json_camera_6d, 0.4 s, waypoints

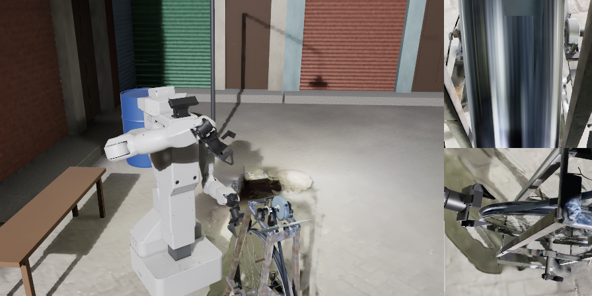R 20 56 1821, 49 69 54, 49 30 -82, 89. L 115 473 2143, 28 83 -48, -93 12 -34, 83. Base. Head 0 41. Camera 1840, 0 -94 -34
{"right": {"position": [0.020, 0.056, 1.821], "rotation": [0.726, -0.662, 0.186, 0.485, 0.301, -0.821], "gripper": 0.089}, "left": {"position": [0.115, 0.473, 2.143], "rotation": [0.221, -0.540, -0.812, -0.933, 0.125, -0.337], "gripper": 0.083}, "base": [0.000, 0.000, 0.000], "head": [0.000, 0.715]}

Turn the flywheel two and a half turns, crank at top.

{"right": {"position": [0.020, 0.056, 1.821], "rotation": [0.726, -0.662, 0.186, 0.485, 0.302, -0.821], "gripper": 0.090}, "left": {"position": [0.115, 0.471, 2.139], "rotation": [0.209, -0.582, -0.786, -0.932, 0.124, -0.340], "gripper": 0.084}, "base": [0.000, 0.000, 0.000], "head": [0.000, 0.714]}
